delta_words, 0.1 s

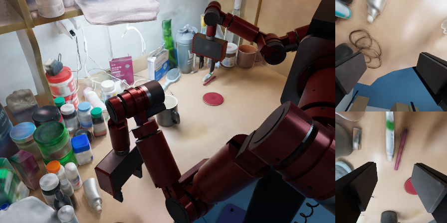R 185 709 1113, -1 100 -2, 83 0 -55, 46. L -109 657 436, 0 100 1, 52 0 86, 77. Camera 798, 0 66 75, 100 0 0

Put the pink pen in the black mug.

R right 3 down 5 away 4 tipaway 1 ccw 1 tipright 1 open 1
